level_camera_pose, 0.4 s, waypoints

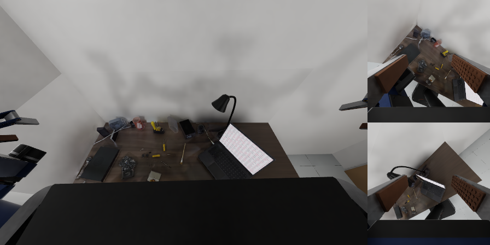R 511 297 240, -12 83 54, 72 45 -53, 75. L -529 296 220, -1 82 58, 80 -34 49, 75. Base. Camera 861, -3 78 62, 100 4 0
R628574310488583554572545447075 L368574305499582558580466549075 B500500500

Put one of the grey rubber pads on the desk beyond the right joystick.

B515487500
